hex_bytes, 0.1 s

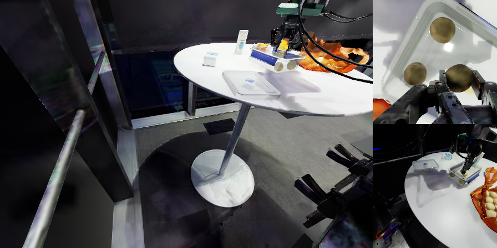R 433 165 721, 0 100 -1, -80 1 60, 38. Camera 226, 3 64 77, 100 -4 0

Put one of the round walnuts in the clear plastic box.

7FB7FF800800800800FFF
